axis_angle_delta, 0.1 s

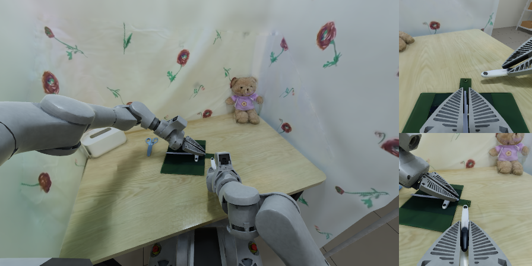R 307 -41 47, 78 7 -62, 9 -100 1, 16. L 424 10 29, -7 -79 -62, -100 9 0, 8. Base. Camera -112 24 578, 78 -1 -63, -1 -100 -1

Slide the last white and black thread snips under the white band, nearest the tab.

right position: -0.3 1.5 -0.4; rotation: -0.31 -0.05 -0.95 1.0; gripper: 0.0
left position: 0.0 0.0 0.0; rotation: 0.41 -0.36 -0.84 0.1; gripper: 0.0
base: 0.0 0.0 0.0
